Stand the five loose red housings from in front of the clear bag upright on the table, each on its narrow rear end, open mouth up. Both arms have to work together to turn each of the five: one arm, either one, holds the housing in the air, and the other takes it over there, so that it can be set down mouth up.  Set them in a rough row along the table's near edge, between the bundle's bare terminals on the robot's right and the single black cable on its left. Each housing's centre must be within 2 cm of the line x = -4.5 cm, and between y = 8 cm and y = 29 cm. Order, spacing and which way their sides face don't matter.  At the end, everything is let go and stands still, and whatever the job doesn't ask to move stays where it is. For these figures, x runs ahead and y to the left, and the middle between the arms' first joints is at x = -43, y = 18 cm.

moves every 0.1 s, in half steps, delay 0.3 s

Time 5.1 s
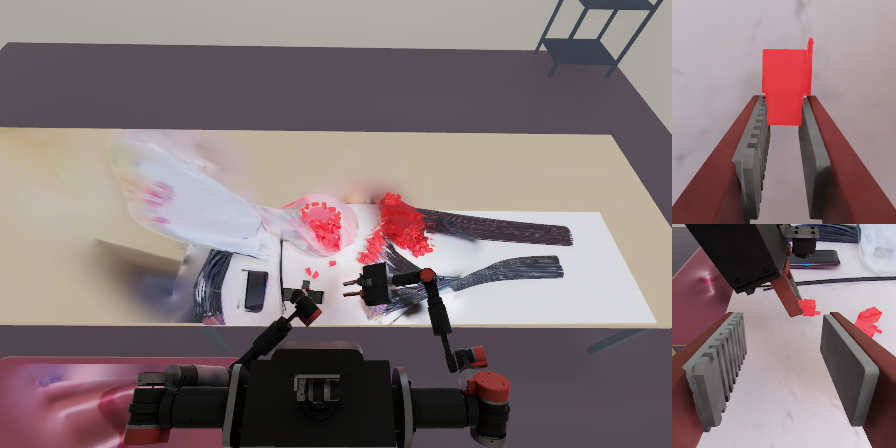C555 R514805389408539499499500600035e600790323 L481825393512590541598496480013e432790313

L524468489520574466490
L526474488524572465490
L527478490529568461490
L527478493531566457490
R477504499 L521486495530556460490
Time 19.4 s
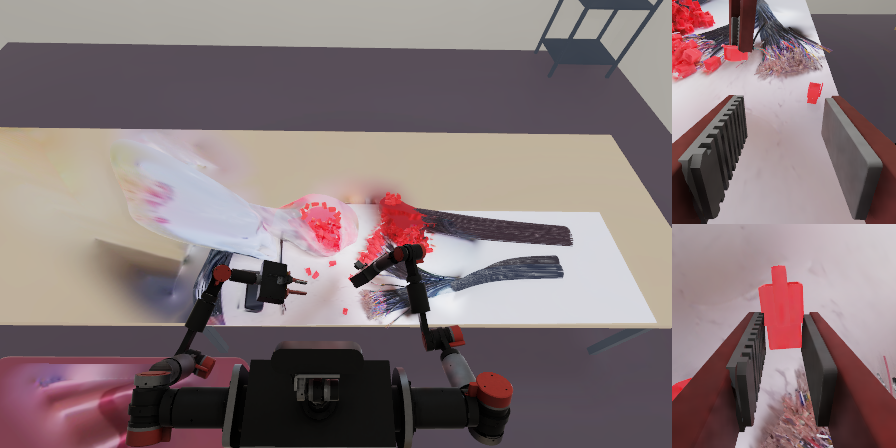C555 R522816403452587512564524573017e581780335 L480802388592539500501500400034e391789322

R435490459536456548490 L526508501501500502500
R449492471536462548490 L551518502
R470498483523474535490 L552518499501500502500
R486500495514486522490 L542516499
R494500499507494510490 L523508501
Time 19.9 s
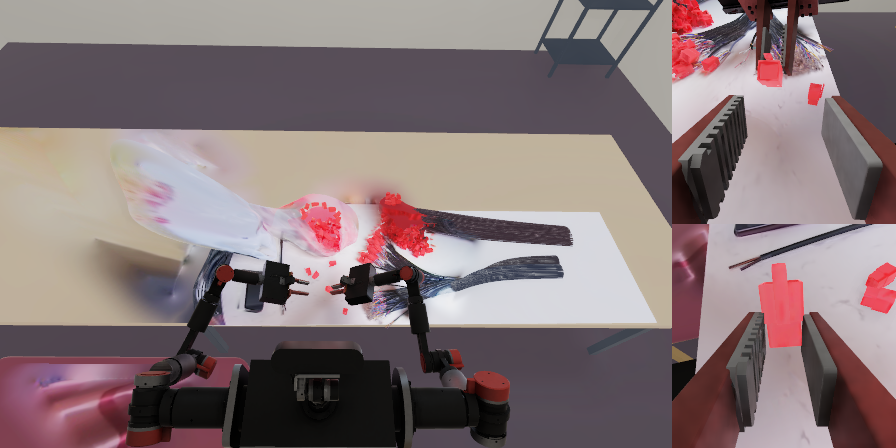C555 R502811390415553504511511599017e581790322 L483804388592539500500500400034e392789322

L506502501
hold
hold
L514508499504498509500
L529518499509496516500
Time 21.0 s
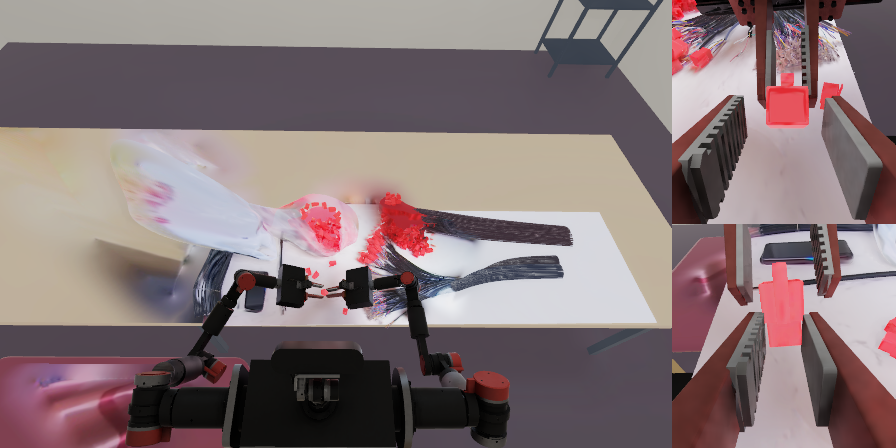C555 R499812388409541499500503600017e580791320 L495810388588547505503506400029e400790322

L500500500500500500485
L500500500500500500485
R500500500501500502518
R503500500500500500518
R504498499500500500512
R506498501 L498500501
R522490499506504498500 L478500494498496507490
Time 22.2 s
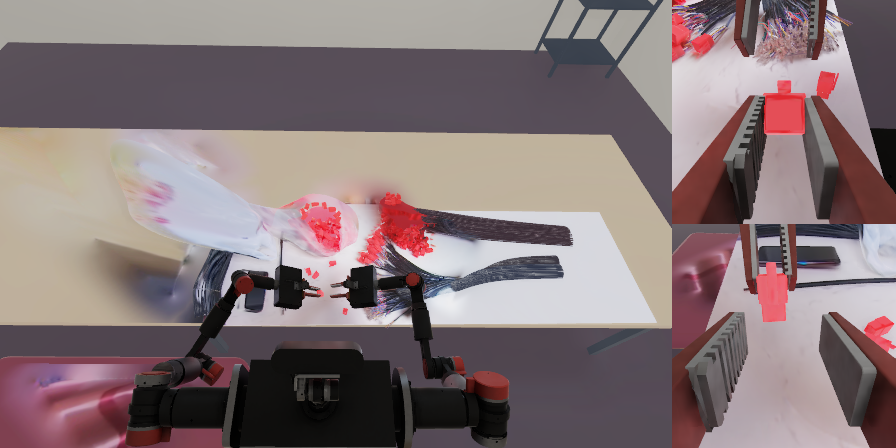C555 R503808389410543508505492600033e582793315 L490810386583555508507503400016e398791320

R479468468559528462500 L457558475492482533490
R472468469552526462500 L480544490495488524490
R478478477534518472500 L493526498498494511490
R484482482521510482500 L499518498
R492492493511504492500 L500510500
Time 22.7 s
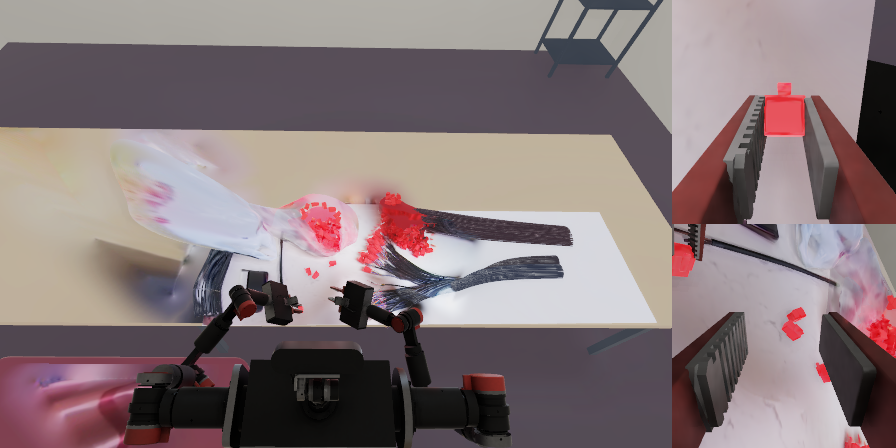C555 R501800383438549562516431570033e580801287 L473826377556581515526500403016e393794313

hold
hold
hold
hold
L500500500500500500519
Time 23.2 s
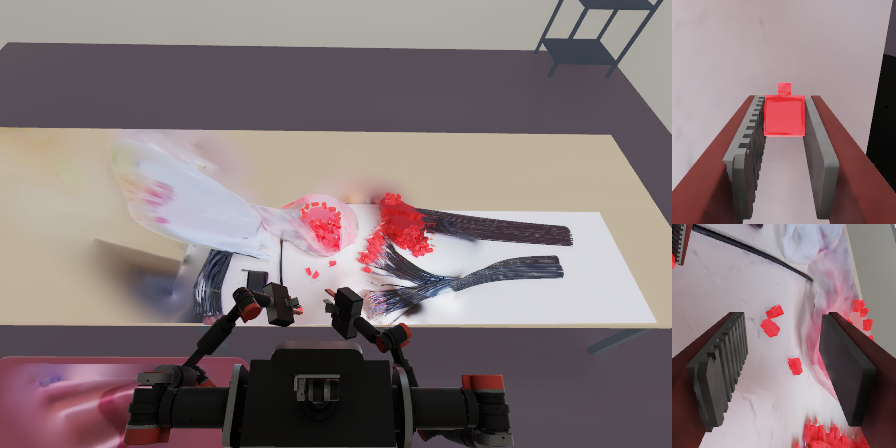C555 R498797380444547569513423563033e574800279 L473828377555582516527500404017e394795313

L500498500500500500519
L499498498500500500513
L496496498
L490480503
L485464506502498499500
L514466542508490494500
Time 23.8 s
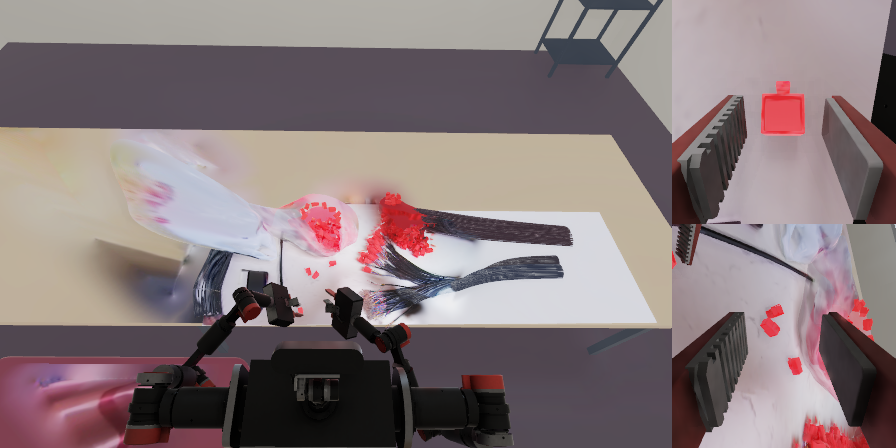C555 R498797380444547569513423563033e574800279 L473828377555582516527500404035e395795313

L542476574511482492500
L557480587514482492500
L563488593512486493500
L566492593510488493500
L567494595510488493500
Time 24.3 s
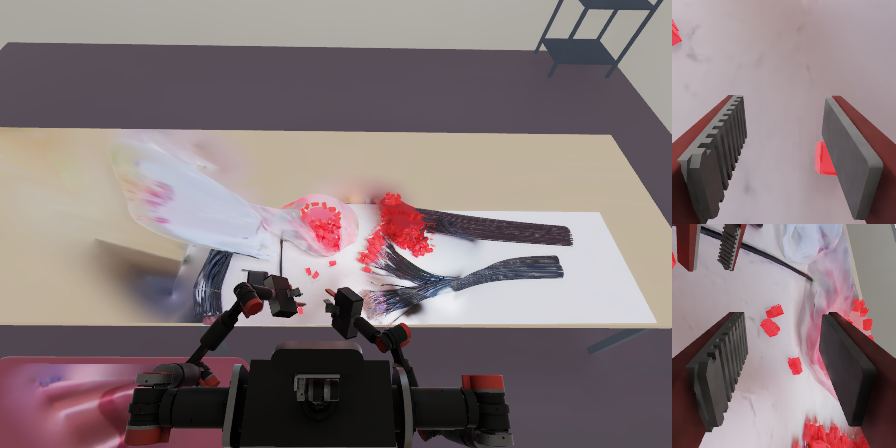C555 R498797380444547569513423563033e574800279 L479821390556578527537506407035e401792318

L566500593508490494500
L566502593508490494500
L559506583508490494500
L551512572506492495500
L534512550503496498500
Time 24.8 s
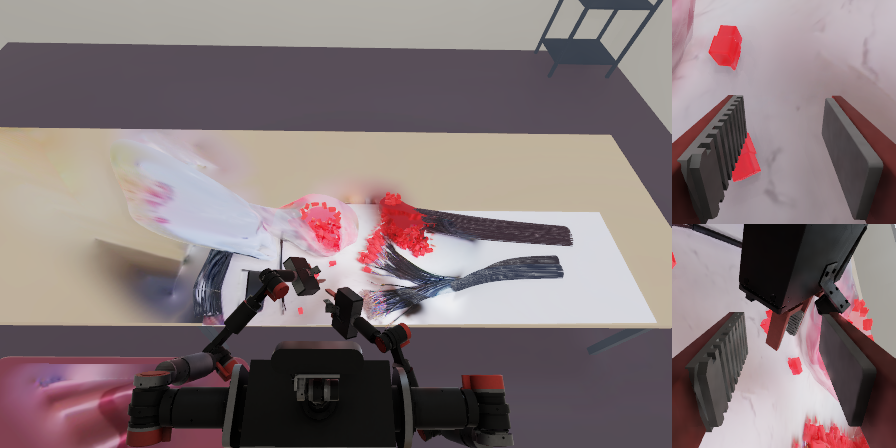C555 R498797380444547569513423563033e574800279 L496822416557572540548510413035e415786328

L520508530
L509504513
L502500503
hold
hold
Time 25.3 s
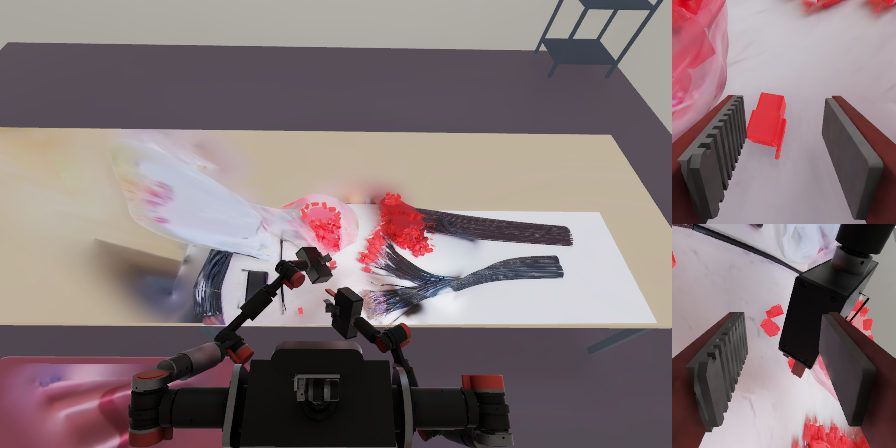C555 R498797380444547569513423563033e574800279 L504826427556570544551512415035e424778334

hold
L504504505502500499494
L506508511502500499494
L505506514
L505504514
L504504512
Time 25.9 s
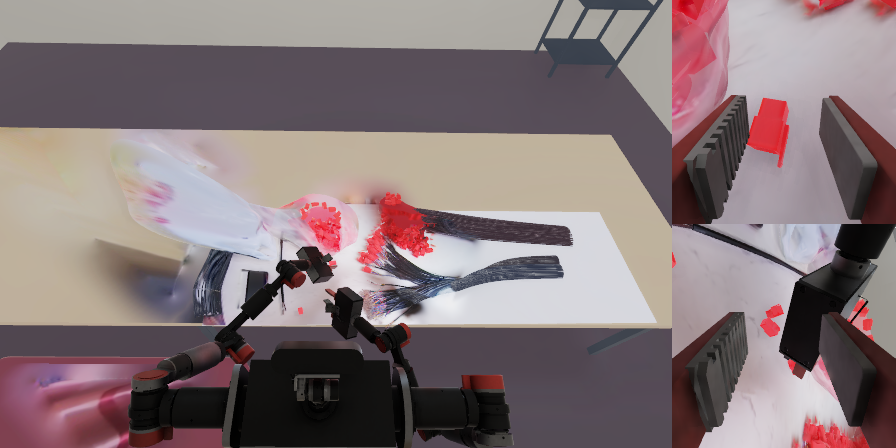C555 R498797380444547569513423563033e574800279 L504826428557570544551512415031e424778335

L502502506
L504504505
L504506505
L505504504
L505504504
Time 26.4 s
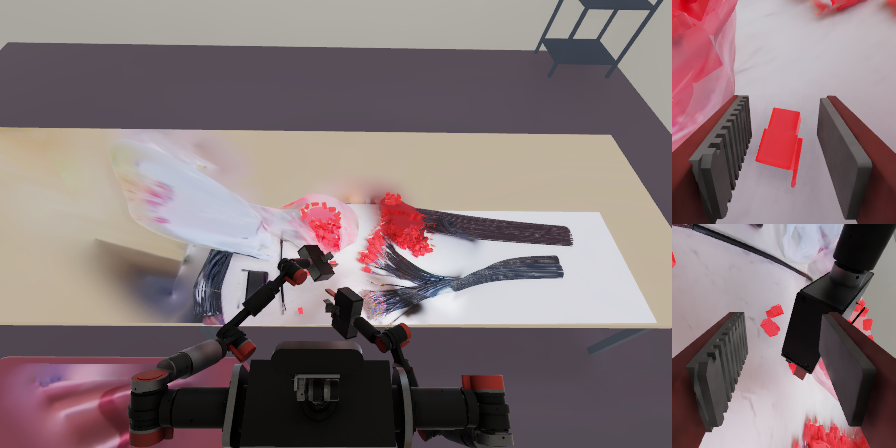C555 R498797380444547569513423563033e574800279 L505828431557569544551512415030e426775337

L505504504
L505504504
L505504504
L504504505
L504504505
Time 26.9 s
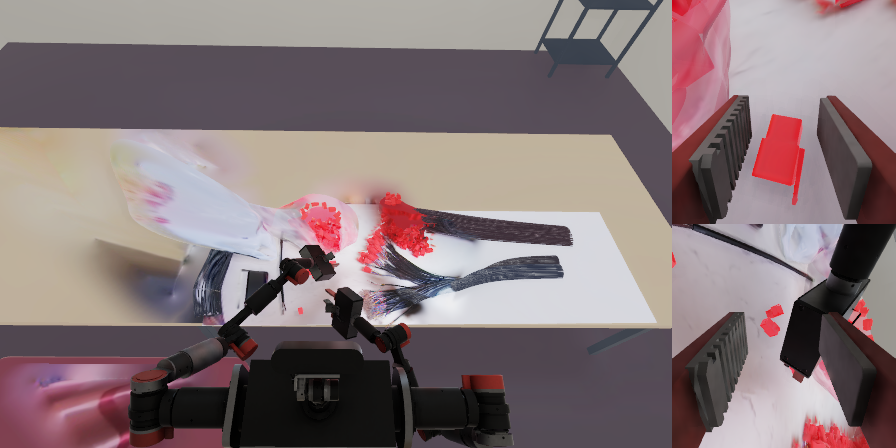C555 R498797380444547569513423563033e574800279 L506829432557569544551512415030e427773338

L505504504502498499500
L506504505
L504502502
L503502500499500498471
L502504503500500500471
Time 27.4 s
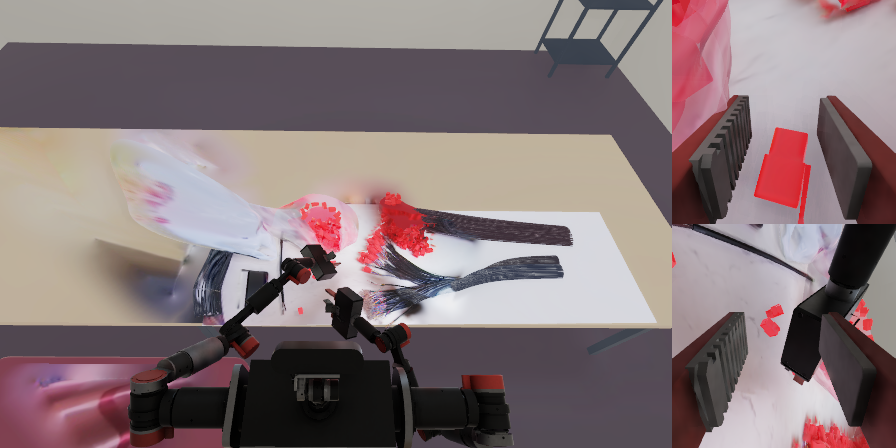C555 R498797380444547569513423563033e574800279 L508831433557569545552513415030e428772339

L502502503500500500481
L501500502500500500486
L500500500500500500486
L500500500500500500486
hold
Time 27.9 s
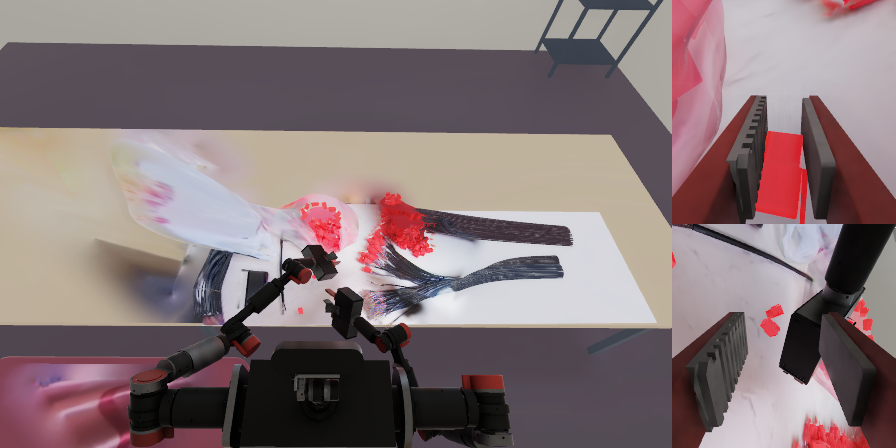C555 R498797380444547569513423563033e574800279 L508831434557569545552512416015e428772338

L498480484
L495462466498502497490
L468458444484494485490
L449452428470486473490
L436464423453472463490
L434474424438460459490
L441478437430452459490
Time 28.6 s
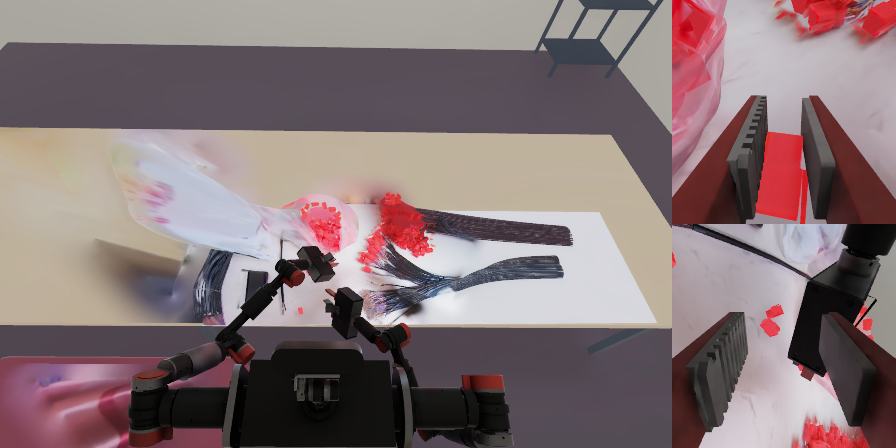C555 R498797380444547569513423563033e574800279 L505822425562567541555501416015e424779333

L449486444426448460490
L460488455424444461490
L468490464423440463490
R489510516 L478494474422440465490
R475522531 L486498481421442466490
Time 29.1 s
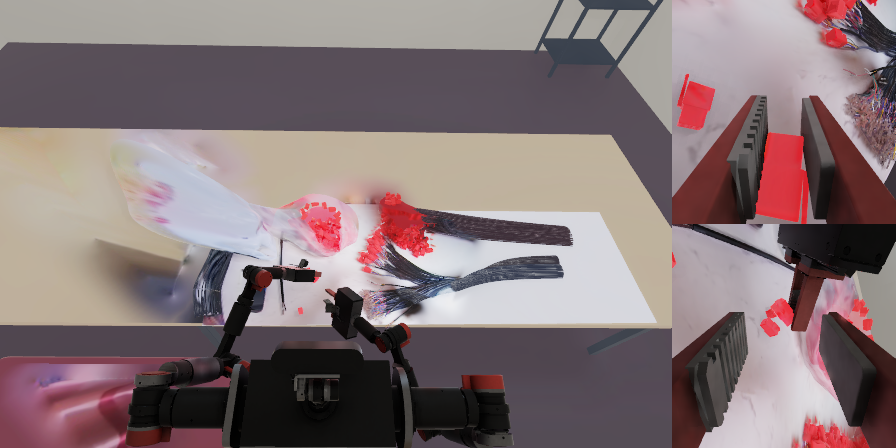C555 R498797380444547569513423563033e574800280 L489815408571563531570437467015e422789320

R462532546 L493498488427448469490
R454536556497500500500 L499498496435452473490
R465526543 L502500499455466483490
R476514528 L503500500473480490490e501498502
R489508513 L502500499486490495490e490504503
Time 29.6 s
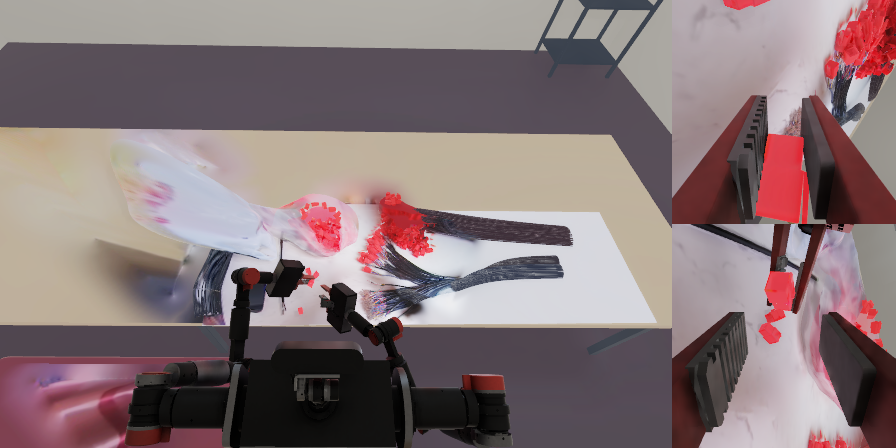C555 R493804388445547569513424563033e572800284 L484814402575560527539426555015e434787315

R498500504
hold
hold
hold
R484500509497502502500
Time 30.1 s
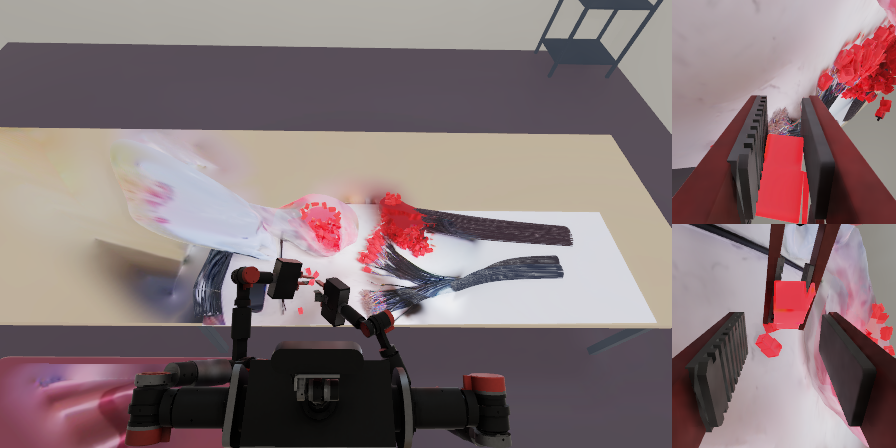C555 R489807393445548568513424564033e569799290 L484814402576560526526436573015e437786315

R469500518495504504500
R473500515495502504500
R486502511
R493504508498500501466
R496504505500500500466
R498502504500500500477
R498500501500500500482
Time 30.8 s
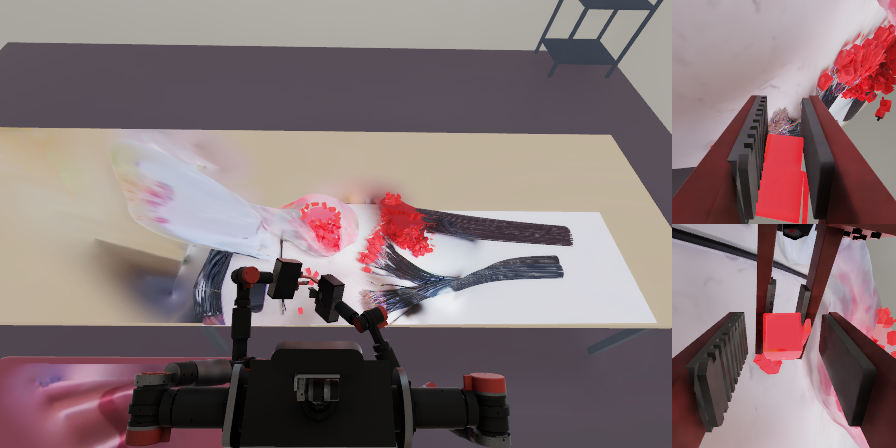C555 R484807396445549568515426566028e565797293 L484814402576560526526436573015e437786315

R500500500500500500482
R500500500500500500482
L500500500500500500521
L500500500500500500521
L497498500500500500515
R502498499 L496496501e481508501
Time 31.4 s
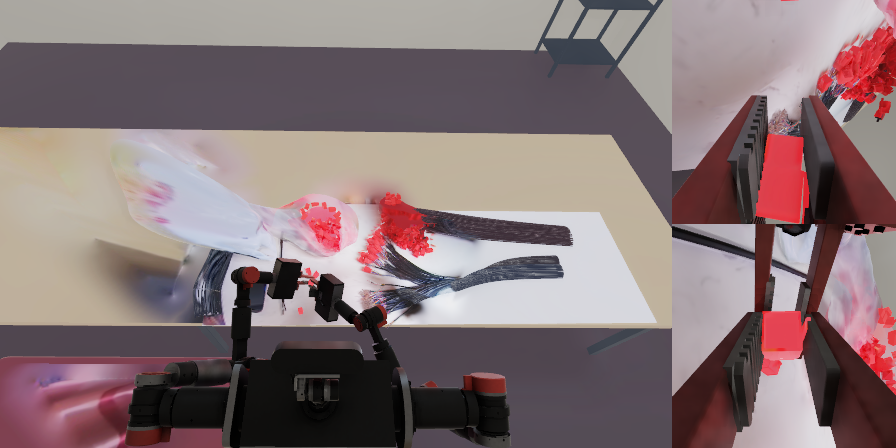C555 R483808397445549568516426566018e565797293 L484814402575560527526436572020e436786315

R515500487491500504490 L482488496507504502500e470514503
R527502473482498506490 L468480491512510506500
R545518460466498510490 L478488497535528521500
R556534451450498517490 L488496504559546533500
R562548447445498516490 L494504509567554540490
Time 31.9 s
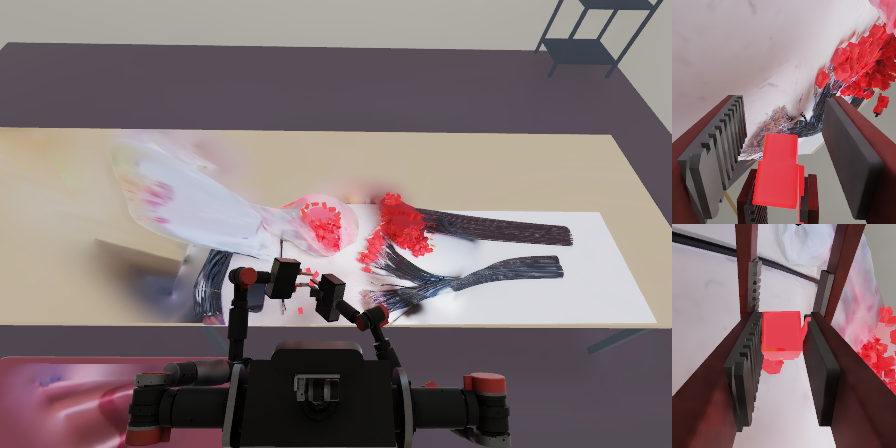C555 R485807395444551565517430569018e565797293 L482812401576560526528434570035e433788315

R567556446444500512490 L498510514566554543490
R558556455443502510490 L503516515562556547495
R547556463443502507490 L505520521559556553500
R525542479460502502490 L507528527551552559500
R510528493474502502490 L511536529543548562500
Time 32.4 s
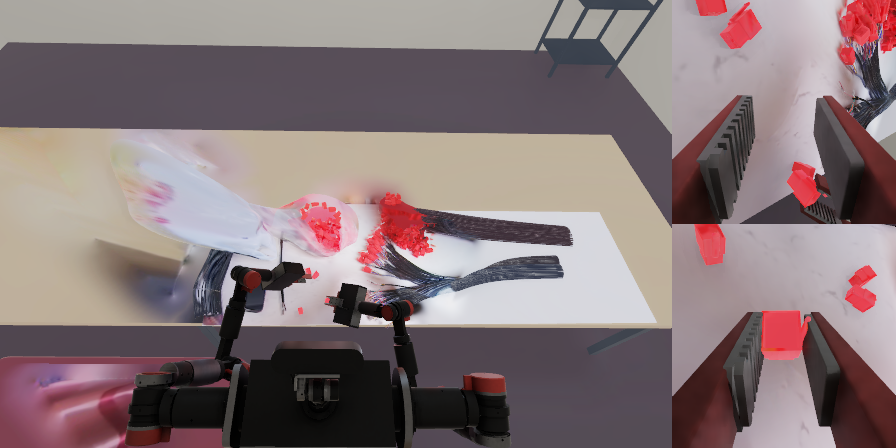C555 R500819381436568536523472593018e571798295 L480812403566569529571430505027e421790319

R503520498487500502490 L510540527528536561500
R500514500 L511542524515522558500
R500506500 L507528517508508541500
L503518510503500525500
L502508506501500512500
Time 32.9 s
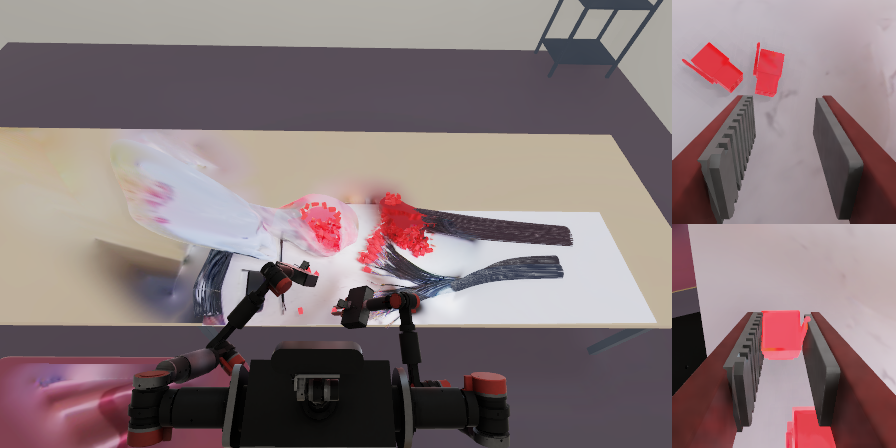C555 R505828377434573516525501597018e572797301 L483822409535587534586484451026e417784330

hold
hold
hold
hold
R500500500500500500517 L500516503
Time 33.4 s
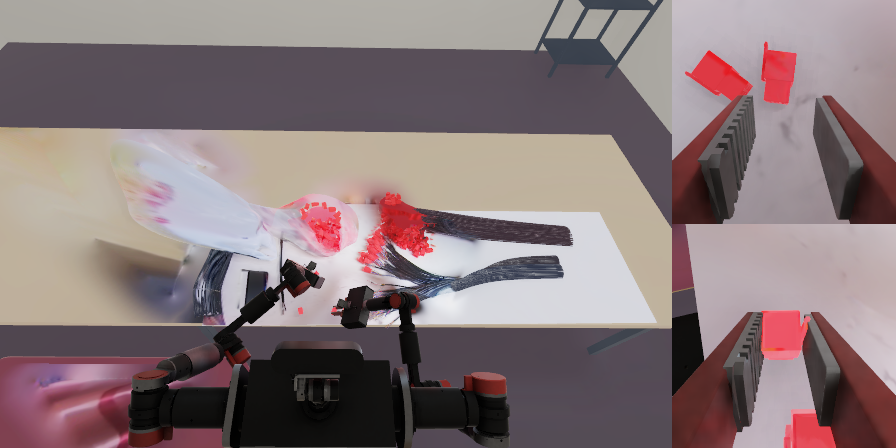C555 R505828377434573516525501597018e572797301 L484825411522591536586500449026e423779334

R500500500500500500517 L498532507
R502498499500500500512 L501532512500498500500
R504496499 L506528515
R516482495 L506518511500500500474
R530466490 L504508505500500500474
R530468493 L501502502500500500484
R524474495 L500500500500500500487
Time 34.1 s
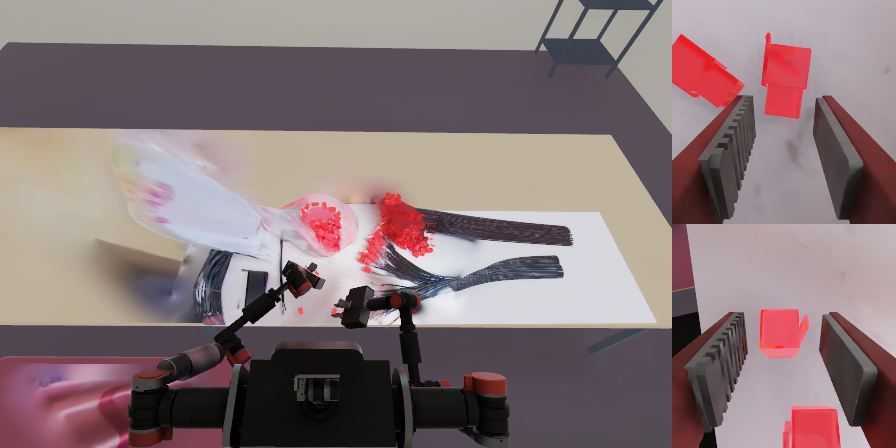C555 R506827377434573517525500597034e573797301 L484832413521591536586500450022e423779334

R513486498 L500500500500500500487
R504498499 L500500500500500500487
hold
hold
hold
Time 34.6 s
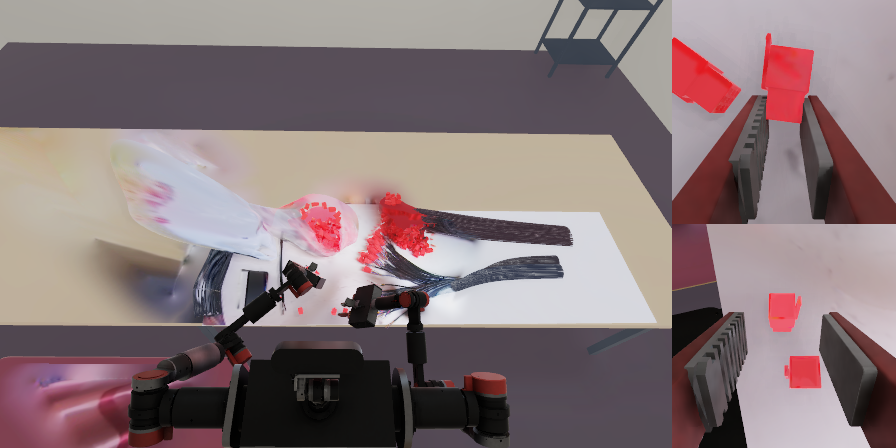C555 R512821376434573517525500597034e575797302 L484832414521591536586500450014e423778334

R496482508502496506500 L500478497502504499490
R493464515502492513500 L501454494502506496490
R487448532503484528500 L508446474504530482490
R478440548504476536500 L513446453506554468490
R474448552504478539500 L511456437512558462490
R469462545504478539500 L515464432516560458490
R475480526504484529500 L519474429520558456490
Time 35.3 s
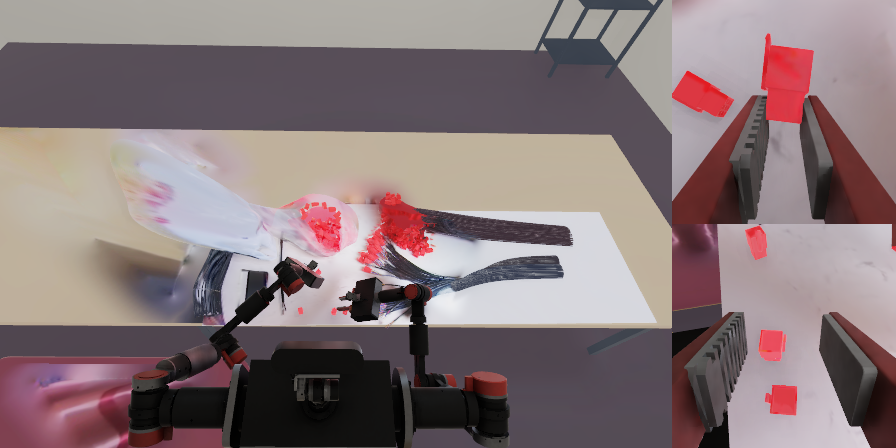C555 R509813380422562510515502599034e576795308 L486822410536587534576494435014e417781333

R483494510501490519500 L519474431523556453490
R490500503500496510500 L516486448524550458490
L518492464524542458490
L513496481516528468490
L508496491507516480490
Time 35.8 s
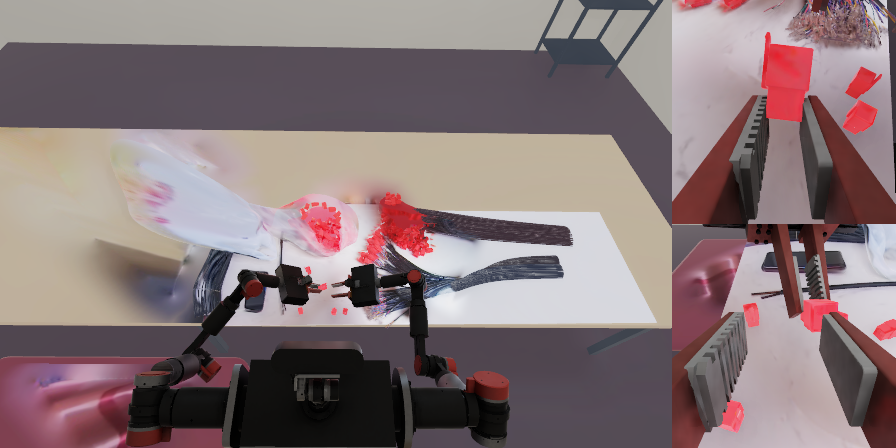C555 R503807388408539499499500600034e576790319 L492813391583554511519492402014e397789324

L503498498503508490490
hold
hold
hold
hold
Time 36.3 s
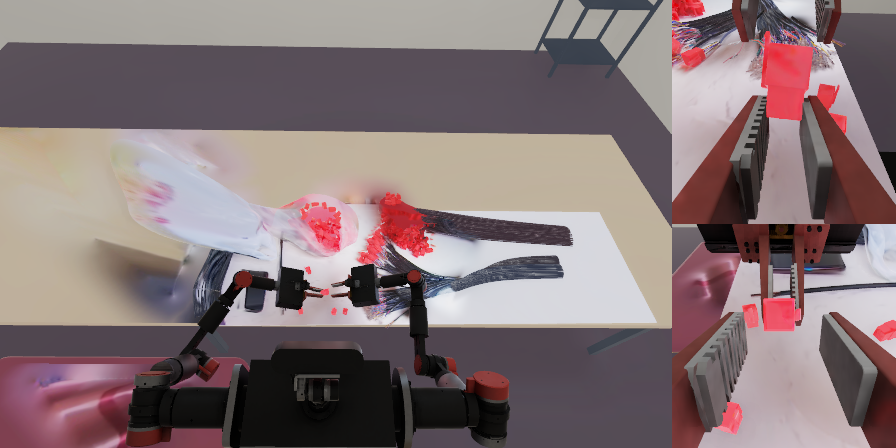C555 R503807388408539499499500600034e576790319 L494813388592539502502499400014e395789323

R484502499504504499500
R470506500509508498500
R476506498506506498500
R486506498504504499500
R490504500503502500466
R493504500500500500466
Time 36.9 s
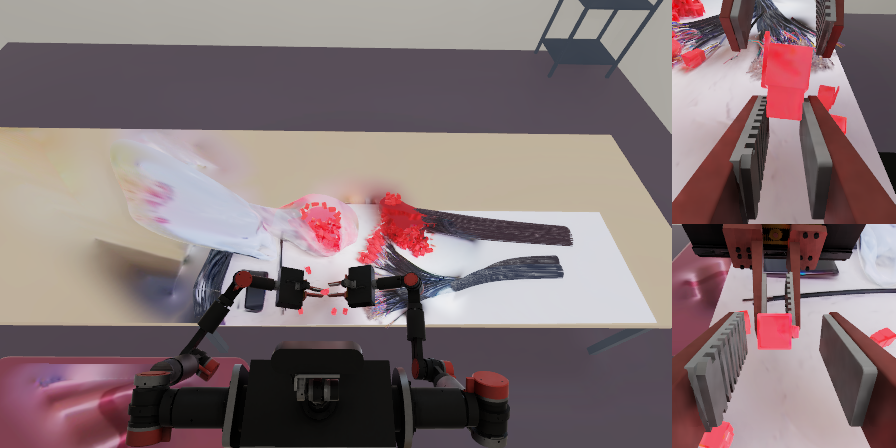C555 R499807388408539505503496600034e574791317 L494813388592539502502499400014e395789323

R496502501500500500476
R497500500500500500483
R500502500500500500483
R500500500500500500483
L502500499500500500521
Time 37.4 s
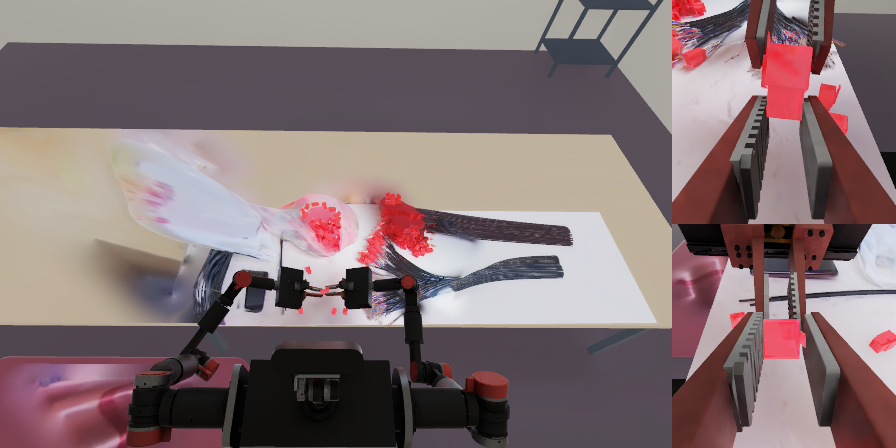C555 R498808388408539506504495600018e573792315 L494813389592539502503499400014e395789323

L500500500500500500521
L497498500500500500516
R503500500 L494498499
R508502494497502490490 L473490500
R513504491495506479490 L450480500
R505520479493510463490 L427472499
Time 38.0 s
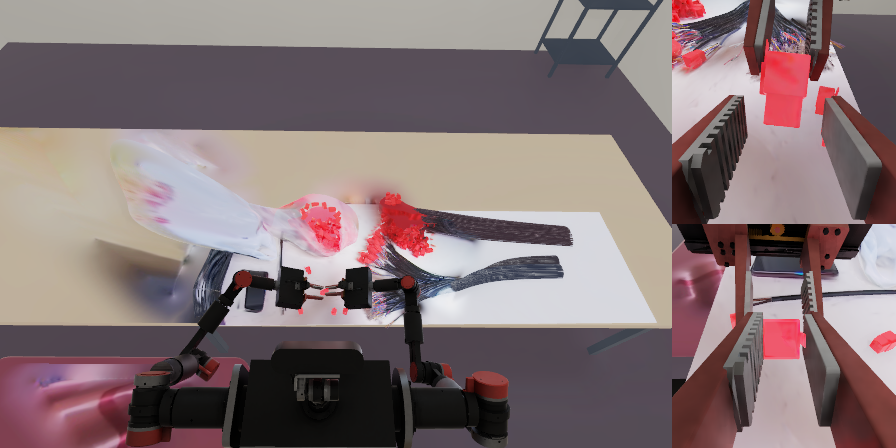C555 R498808388408539506504495600018e572792315 L494812388592539502502499400034e394789323

R493534470489512448490 L412466498
R484546465489514441490 L430474499
R481556464488516437490 L456486500
R484552472490512443490 L479492498
R487548479490512450490 L494498499
